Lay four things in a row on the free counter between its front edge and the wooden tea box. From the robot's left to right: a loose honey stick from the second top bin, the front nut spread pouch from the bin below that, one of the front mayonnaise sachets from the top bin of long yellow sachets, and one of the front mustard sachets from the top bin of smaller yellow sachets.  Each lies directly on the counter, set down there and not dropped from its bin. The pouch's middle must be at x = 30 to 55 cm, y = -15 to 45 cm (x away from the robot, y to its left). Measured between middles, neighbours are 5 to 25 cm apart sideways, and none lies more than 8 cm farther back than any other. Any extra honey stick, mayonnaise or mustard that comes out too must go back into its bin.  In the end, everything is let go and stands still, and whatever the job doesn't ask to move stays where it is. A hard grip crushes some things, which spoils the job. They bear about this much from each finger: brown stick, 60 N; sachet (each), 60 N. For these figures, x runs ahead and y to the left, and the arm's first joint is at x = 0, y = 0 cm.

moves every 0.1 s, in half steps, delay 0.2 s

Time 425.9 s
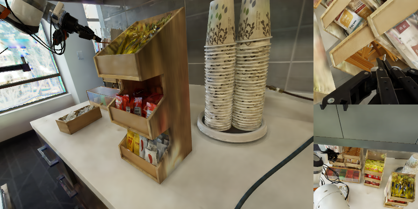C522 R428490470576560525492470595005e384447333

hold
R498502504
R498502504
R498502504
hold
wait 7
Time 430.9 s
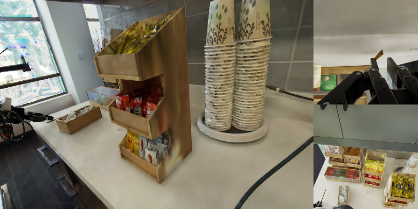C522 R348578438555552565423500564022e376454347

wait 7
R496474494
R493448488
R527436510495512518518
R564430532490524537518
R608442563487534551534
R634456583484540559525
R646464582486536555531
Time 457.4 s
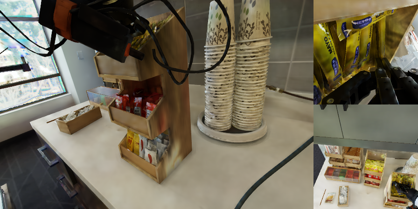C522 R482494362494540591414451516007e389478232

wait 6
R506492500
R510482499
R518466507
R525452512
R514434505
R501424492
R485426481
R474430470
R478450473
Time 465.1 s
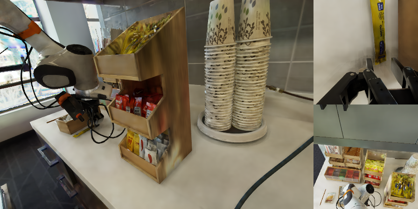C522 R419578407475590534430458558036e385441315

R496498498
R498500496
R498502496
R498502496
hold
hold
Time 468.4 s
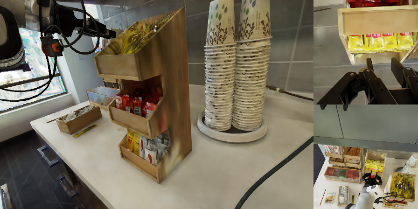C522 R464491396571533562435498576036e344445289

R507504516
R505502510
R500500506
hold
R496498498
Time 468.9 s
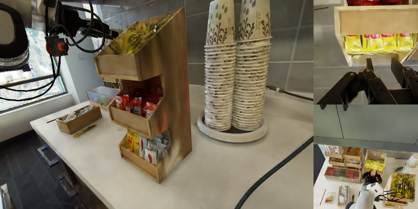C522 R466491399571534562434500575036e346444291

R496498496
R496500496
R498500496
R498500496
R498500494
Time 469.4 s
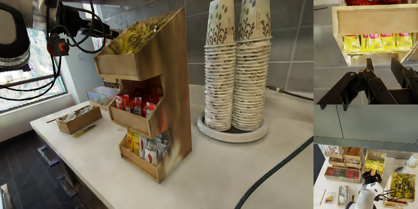C522 R466491399570533563434499575036e347444291

R498500494
R498500496
R498500496
R498500496
R498502496
R498502496
R498502498
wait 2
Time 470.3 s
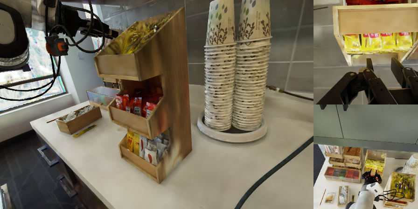C522 R465491399571533562434499575036e346444291

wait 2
R511518509
R521534519
R530548528
R536552534
R536544534
R538532533502498500500
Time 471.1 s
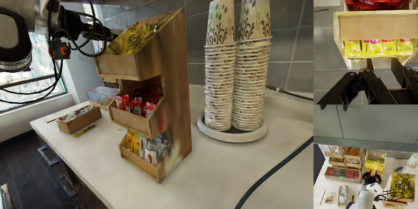C522 R466495400571534562434500575036e347443294

R538518535
R534510532
R534506530
R532504528
R530502526
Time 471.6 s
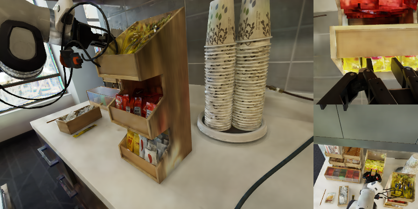C522 R470501403570535562434500575036e355441301

R530502524
R530502524
R528500522
R523500518
R519498515
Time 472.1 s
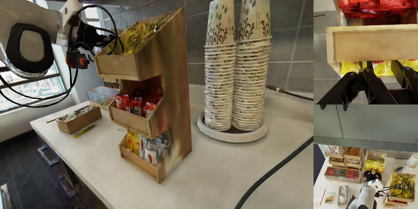C522 R473502406570535562434500575036e359440304

R515498513
R515498511
R515498511
R513498509
R511500507
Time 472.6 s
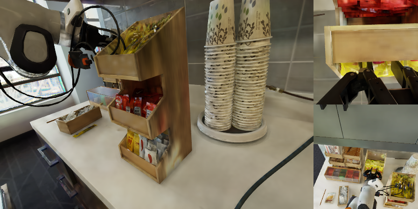C522 R474502407570534563434500575036e361440305

R506500506
hold
hold
hold
R496500498
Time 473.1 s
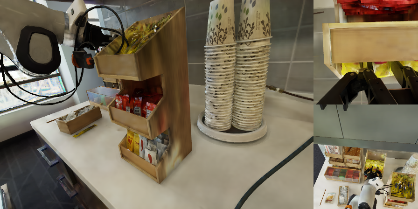C522 R476502408570533563433500575036e364440306

R496500498
R496500498
R496500498
R496500496
R496500496
R496500496
R496500496
R496500496
R496500496
R496500496
R498500496
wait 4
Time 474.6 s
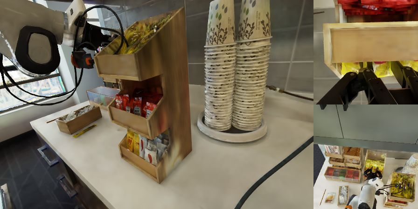C522 R475502408570533563433500575036e363440306

hold
R500500502502500502464
R500500502502500502464
R500500502502500502469
R498502502500500502477
R498502502500500500478
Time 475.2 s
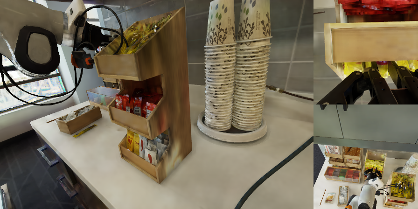C522 R476502408571533563434500575023e363440306

R500502502500500500478
hold
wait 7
R500484502
R500466502
R500440502
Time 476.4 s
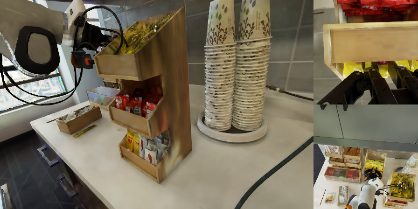C522 R475502408571533563434500575023e362440306

R502416500
R500408498
R500410494
R498438494
R500462494
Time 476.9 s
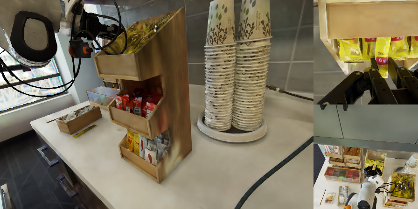C522 R476493409571533563434499575023e359440303

R500482494
R502492496
R504492496
R504492496
R502492496
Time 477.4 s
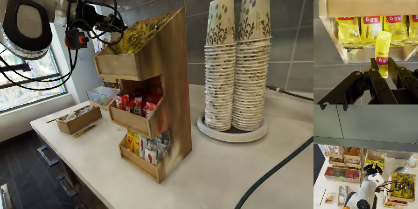C522 R475488408571533563434499575023e356441300

R500492498
R498494500
hold
hold
hold
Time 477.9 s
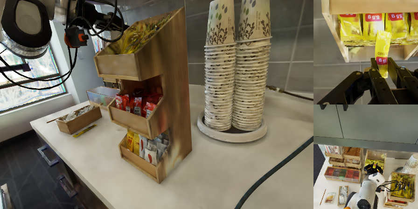C522 R475487408571533563434500575022e356441299

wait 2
R483496481
R462490465498500502490
R432524448489500513490
R407560436480500523490
R402608442470498532490
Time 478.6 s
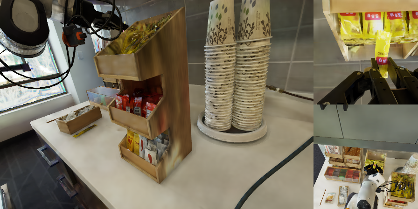C522 R475486407570534563433500575021e355441298

R407638452464498536490
R417658462463498541490
R426666471461498541490
R430666477461496543490
R430666479459496543490
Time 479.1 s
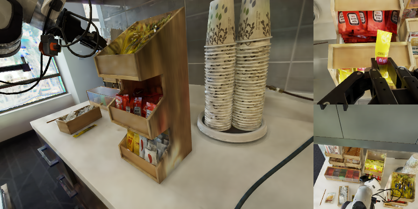C522 R458507399558562553433500574021e346445284

R429664483457492547490
R427666485455492549490
R425662487453488551490
R423660491451484553490
R427650495455482551490
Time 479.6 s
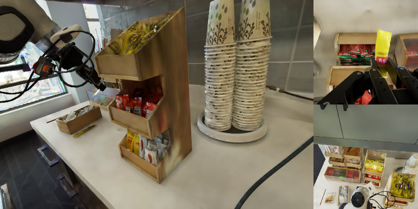C522 R444538391536588531431503572021e352443285

R434644498459482549490
R452632507471486538490
R467622512480490529490
R481608517489492521490
R489598519497494514490
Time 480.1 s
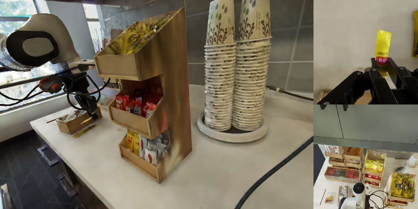C522 R432562386511599507426504567021e366440296

R497578522503496508490
R501564522504496504490
R503540520
R505524518
R507512516
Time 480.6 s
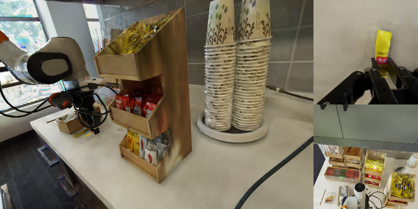C522 R428578386502600500424501565021e377440308

R507508516
R507508514504498500524
R505508512504498500524
R503508508502498500524
R502506504502498500514
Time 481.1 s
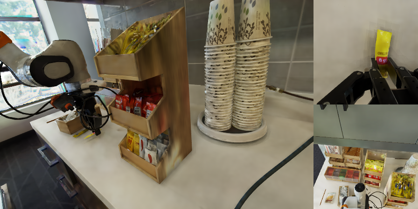C522 R429580388502600502424501565026e378440310

hold
hold
hold
hold
hold
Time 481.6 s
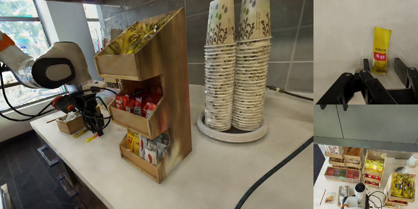C522 R429581388502600503423500564045e380440311

R496498500
R496498500
hold
hold
hold
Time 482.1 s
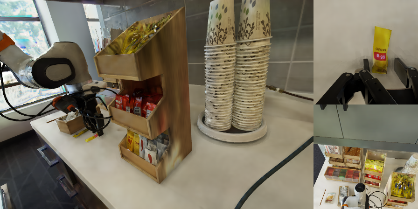C522 R429581388503600503423500564045e380440311

hold
hold
R500472498
R498448498
R495416492498500500511
R489390487498500500511
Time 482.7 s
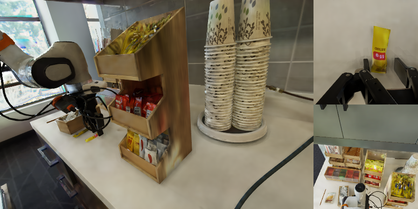C522 R429581389502600503423500564045e379440311

R483380479498500500528
R476378474498500500519
R472394472498500502530
R470410474498498502520
R475442480498498502510
